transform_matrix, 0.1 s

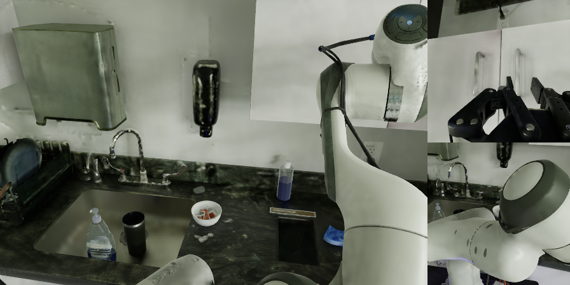R 392 -508 608, 79 -34 -51, 39 92 0, 34. Camera -404 -139 835, 89 7 -45, 7 -100 0
matrix: -0.464 0.393 0.794 0.392 0.200 0.920 -0.338 -0.508 -0.863 0.002 -0.506 0.608; gripper: 0.034

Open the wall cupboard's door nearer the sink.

matrix: -0.464 0.393 0.794 0.400 0.202 0.919 -0.338 -0.511 -0.863 0.004 -0.506 0.601
